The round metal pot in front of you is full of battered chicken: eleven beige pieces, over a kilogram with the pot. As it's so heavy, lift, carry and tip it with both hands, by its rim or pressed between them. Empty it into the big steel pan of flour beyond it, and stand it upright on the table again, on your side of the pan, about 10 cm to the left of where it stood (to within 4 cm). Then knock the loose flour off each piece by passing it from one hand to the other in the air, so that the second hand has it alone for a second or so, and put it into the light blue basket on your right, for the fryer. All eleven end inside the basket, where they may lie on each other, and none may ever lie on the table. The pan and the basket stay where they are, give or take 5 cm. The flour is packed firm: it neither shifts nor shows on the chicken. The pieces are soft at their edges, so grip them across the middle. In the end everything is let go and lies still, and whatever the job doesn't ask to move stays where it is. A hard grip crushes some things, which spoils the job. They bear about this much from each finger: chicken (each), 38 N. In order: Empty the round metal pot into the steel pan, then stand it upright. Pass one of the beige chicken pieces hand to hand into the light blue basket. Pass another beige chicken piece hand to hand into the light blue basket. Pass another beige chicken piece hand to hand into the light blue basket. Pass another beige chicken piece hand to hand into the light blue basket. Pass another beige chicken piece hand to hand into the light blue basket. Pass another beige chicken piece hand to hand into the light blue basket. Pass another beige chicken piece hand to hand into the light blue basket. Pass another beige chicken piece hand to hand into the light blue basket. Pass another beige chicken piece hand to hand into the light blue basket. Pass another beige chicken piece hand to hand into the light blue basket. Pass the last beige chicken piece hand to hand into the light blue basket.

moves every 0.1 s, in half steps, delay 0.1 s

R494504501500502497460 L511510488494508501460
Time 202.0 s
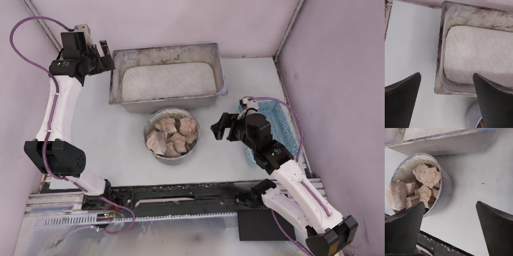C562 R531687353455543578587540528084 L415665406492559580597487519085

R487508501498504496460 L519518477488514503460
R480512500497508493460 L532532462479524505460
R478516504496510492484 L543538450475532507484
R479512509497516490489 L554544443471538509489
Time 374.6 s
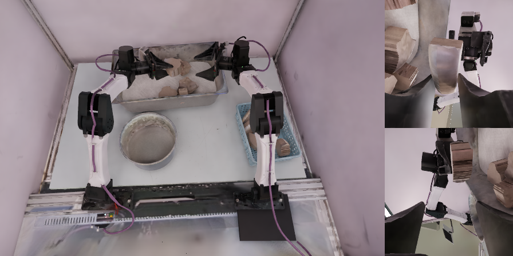C562 R507685424404512527508598484083 L480693427591519537513403518033

R479484515498502516500 L503432490505498486490
R483486513498502513500 L503434490505500489490
R483488513499504512500 L501434491505500489490
R484490516499504512500 L503434492505500489490
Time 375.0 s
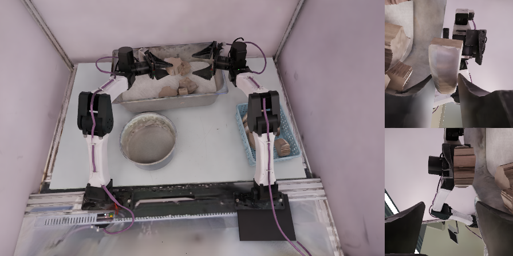C562 R504684426404506527501598482083 L480692427591516538508403523033

R486492512499504509500 L501438491509498491490
R491492509500502507500 L500442493509498494490
R495490506 L499446492511500495490
R499488504 L499442494512500497490
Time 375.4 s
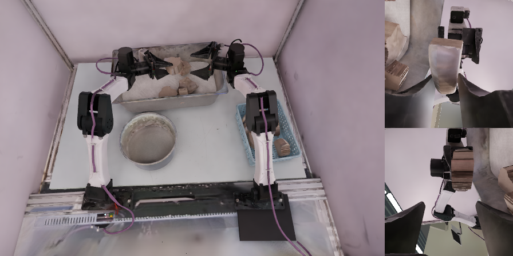C562 R502684427404503528498598480083 L480691427591515538505403525033

R499490504 L499444494512500497490
R499492504 L499448494512500497490
R499492504 L500460497511500498490
R499494504 L501480498
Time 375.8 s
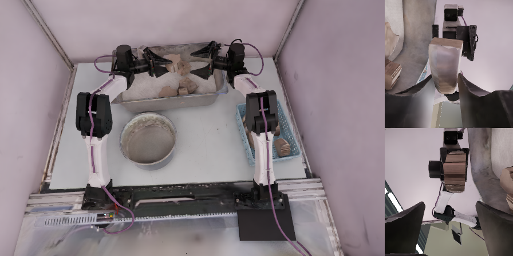C562 R502684427404502528497598481083 L480685426591512539504402521033

R500496503 L500500503
R499494502 L502510504
R499492502 L502510504
R499492502 L500510503
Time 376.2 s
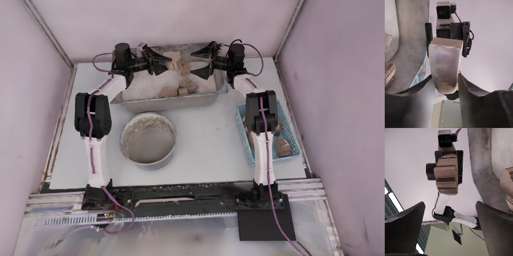C562 R502684427404502528496598481083 L480682426592510539503402518033

R500494500 L500510503
R500494500 L500510503
L500508503
L500508503
L500508503
L500508503
L500508503
L500508503
L500510503
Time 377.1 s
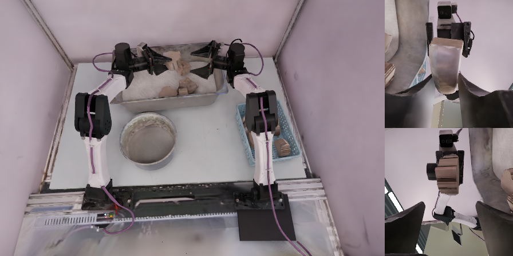C562 R502683428404502528496598481083 L480682426592510539503402518033

L500510503
L500510503
L500508503
L500506503
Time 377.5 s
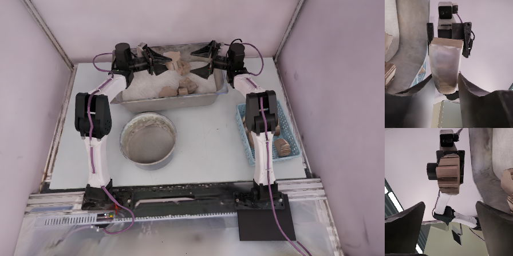C562 R502683428404502528496598481083 L480683426592511539504402519033

hold
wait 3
R486500502
R473500507
R453502513
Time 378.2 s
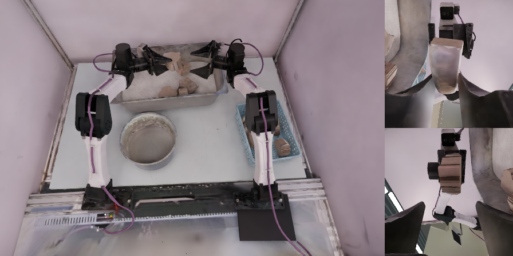C562 R502682428404501528496598482083 L480684426591511539504402520033

R439510516
R432520520494502498500
R431524524491504499500
R432522530491504499500
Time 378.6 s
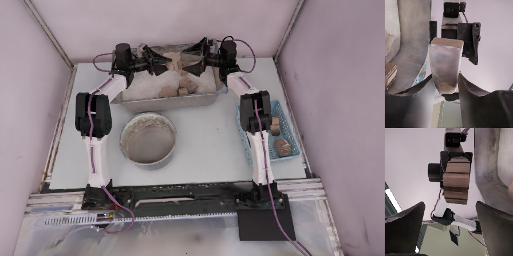C562 R492681429404500526496599486083 L480684426591511539504402519033

R435520532491506499500
R450520528490506497500
R462522525488506496500
R482520519488506496500
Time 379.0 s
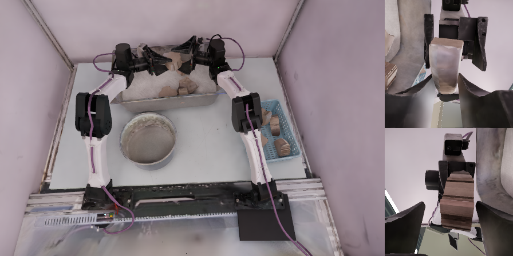C562 R481681432403499526496599487083 L480684426591511539504402519033

R494518515490506497500
R502520511491504499491
R504518508494504498491
R503516507494502498482
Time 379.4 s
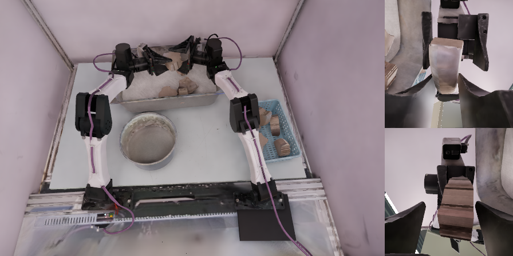C562 R479682433404500527496599485078 L480684426591511539504402519033

R503518507494502498482
R504516505494502498482
R504514505496502499482
R502508504496502499482
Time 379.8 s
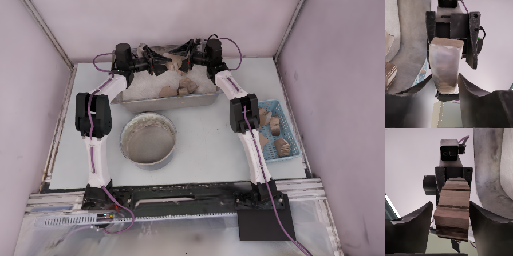C562 R479683433404501528496599483054 L480684426591511539504402519033

R503504502497502500482
R503500502500502500482
R503500502500500500482
R503500502500500500482
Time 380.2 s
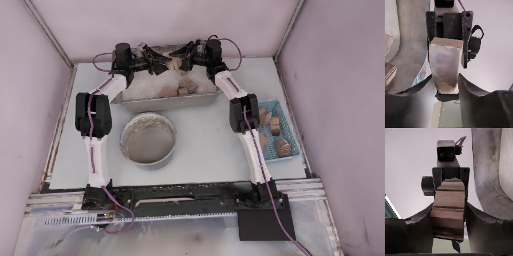C562 R479684433404502528497598482042 L480683427591511539504402519033

R503500502500500500491
R502500501500500500491 L500504497
R500500500500500500491 L500504497497500500522
L500502497497500500522
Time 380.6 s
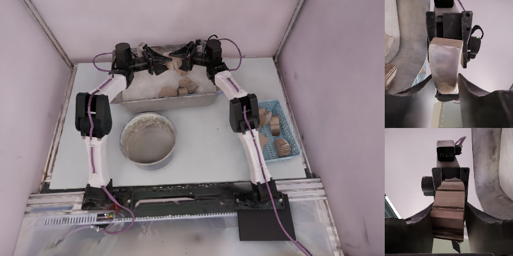C562 R479684434404502528497598482041 L480683427591511539504402519035

L500504497497500500518
hold
L500504497
L500504497
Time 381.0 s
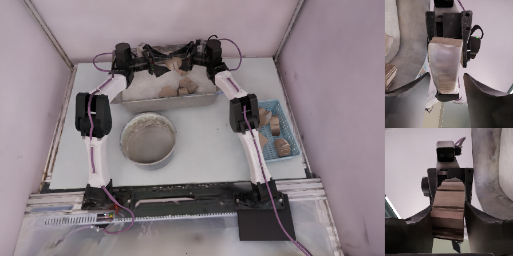C562 R479684434404502528497598482041 L480683427591511539504402519053

hold
R501500498 L490502493
R504498498 L481502489
R517498493 L460496481
R531498488 L444484472
R552490479504498491490 L431474470509502501500
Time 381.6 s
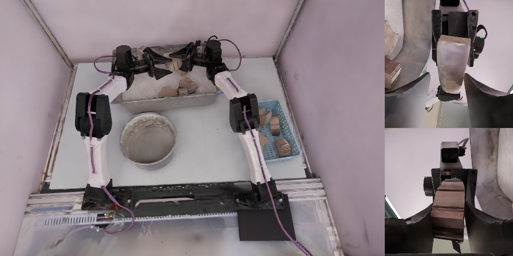C562 R480687433404504528498598480041 L479687425591513538504403522054

R573458474514500483490 L425464473515500503500
R583416464529496474490 L448472487528502513520
R584388455537492465490 L473488493535506523520
R580394444539488459490 L495506504542508530515
